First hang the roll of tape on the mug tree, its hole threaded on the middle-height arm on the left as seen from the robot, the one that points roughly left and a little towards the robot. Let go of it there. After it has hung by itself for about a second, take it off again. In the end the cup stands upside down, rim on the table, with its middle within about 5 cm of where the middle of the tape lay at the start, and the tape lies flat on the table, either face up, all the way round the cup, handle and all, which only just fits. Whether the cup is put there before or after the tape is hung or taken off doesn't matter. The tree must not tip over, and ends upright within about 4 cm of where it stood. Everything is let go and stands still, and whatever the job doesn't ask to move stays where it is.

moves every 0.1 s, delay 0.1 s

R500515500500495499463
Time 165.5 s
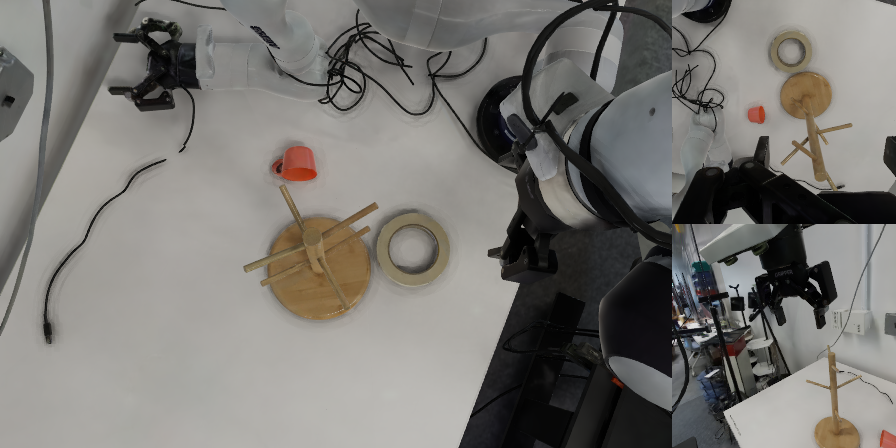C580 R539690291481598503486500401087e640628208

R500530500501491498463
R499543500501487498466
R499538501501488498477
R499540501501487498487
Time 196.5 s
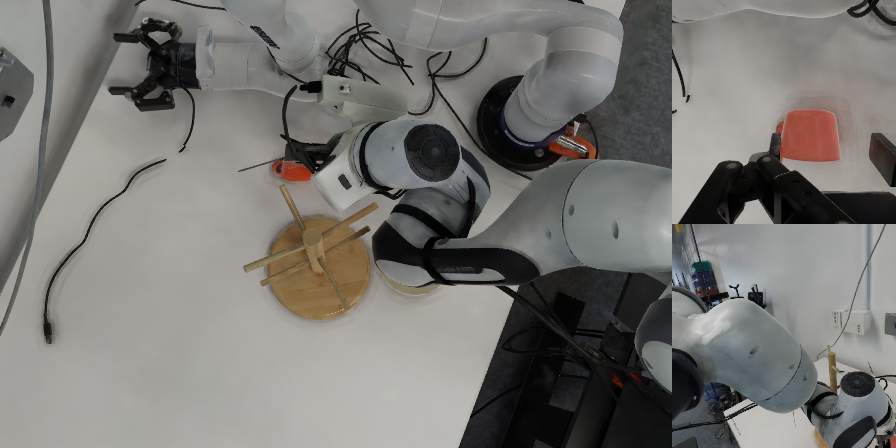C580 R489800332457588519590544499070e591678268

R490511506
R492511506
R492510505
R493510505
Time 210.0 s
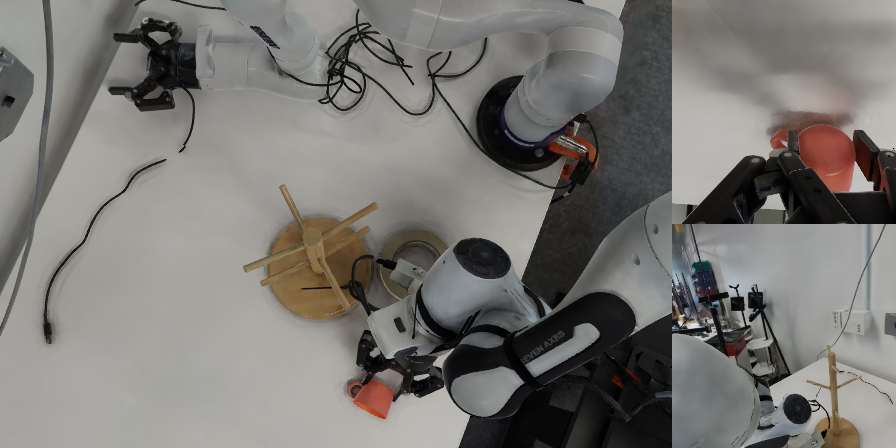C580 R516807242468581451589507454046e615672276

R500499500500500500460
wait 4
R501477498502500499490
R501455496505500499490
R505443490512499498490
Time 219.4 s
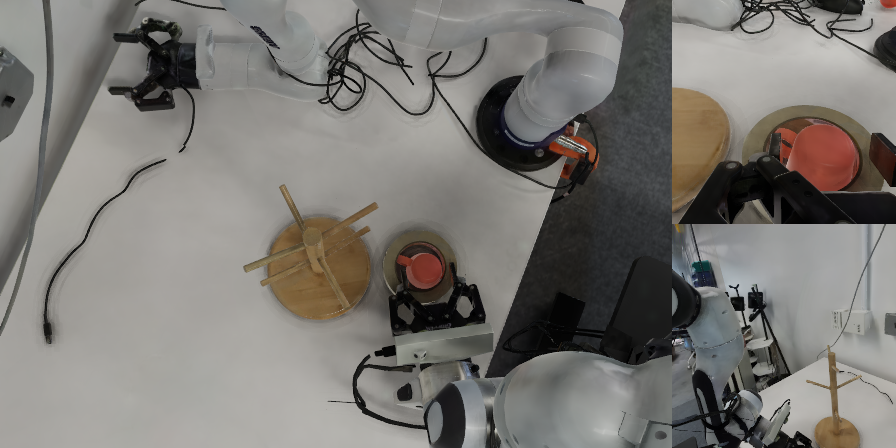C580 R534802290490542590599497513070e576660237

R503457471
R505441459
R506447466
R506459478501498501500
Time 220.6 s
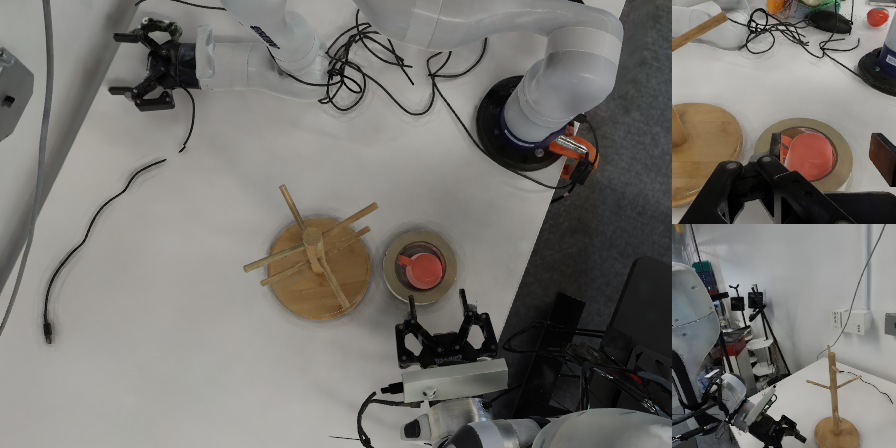C580 R536787279490541591599497513070e583648227

hold
R499502500
R499502500
R499502499
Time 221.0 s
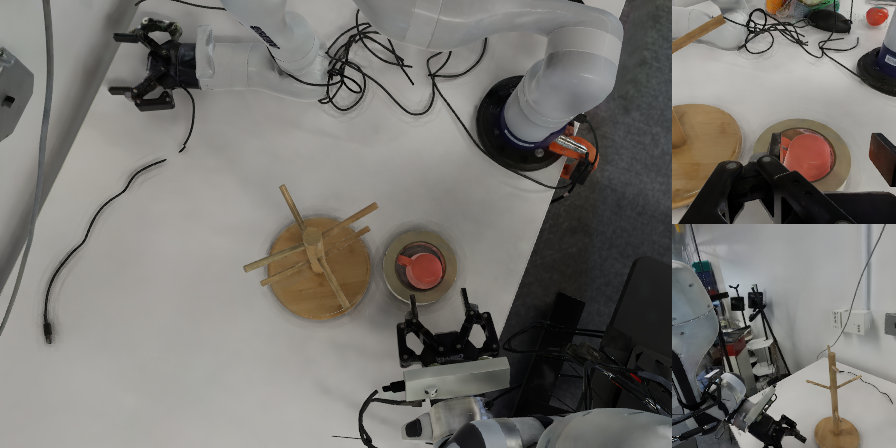C580 R536787279490542590599497513070e584647227

R499502500
R499501500
hold
hold
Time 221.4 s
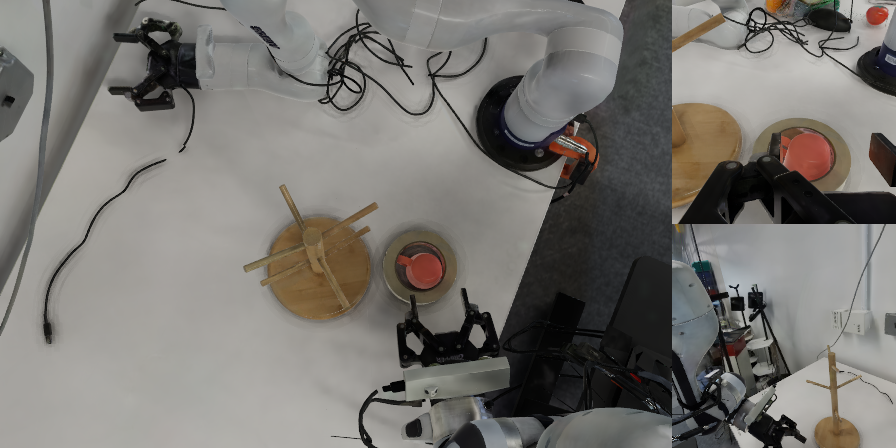C580 R536787279490542590599497513070e584647227

hold
hold
hold
hold
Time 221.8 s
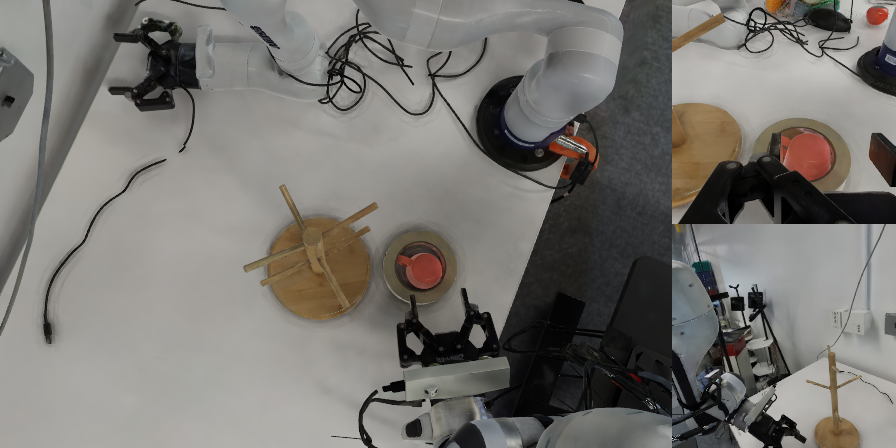C580 R536787279490542590599497513070e584647227

hold
hold
hold
hold
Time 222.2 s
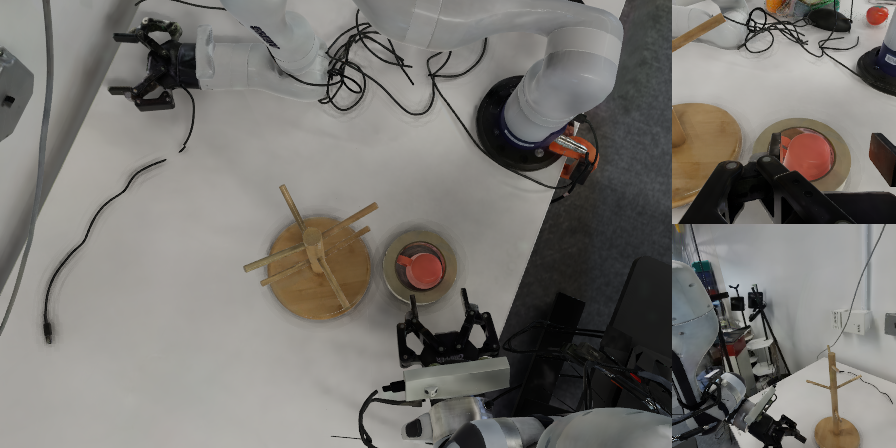C580 R536787279490542590599497513070e584647227

done
